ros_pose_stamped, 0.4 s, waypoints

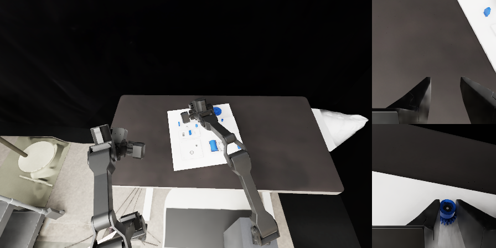R 635 26 33, 74 32 -59, 39 -92 0, 13. L 309 301 209, 66 -10 -75, -14 -99 0, 27. Camera -95 24 945, 57 4 -82, 3 -100 -3
right_pose: {position: {x: 0.6346, y: 0.0259, z: 0.0331}, orientation: {x: -0.873, y: -0.179, z: -0.445, w: 0.093}}
right_gripper: {position: 0.0125}
left_pose: {position: {x: 0.3091, y: 0.3009, z: 0.2087}, orientation: {x: 0.932, y: -0.065, z: 0.355, w: 0.026}}
left_gripper: {position: 0.0266}

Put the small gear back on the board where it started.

right_pose: {position: {x: 0.6343, y: 0.0237, z: 0.0513}, orientation: {x: -0.873, y: -0.178, z: -0.444, w: 0.093}}
right_gripper: {position: 0.0089}
left_pose: {position: {x: 0.3092, y: 0.3010, z: 0.2088}, orientation: {x: 0.933, y: -0.065, z: 0.354, w: 0.026}}
left_gripper: {position: 0.0265}
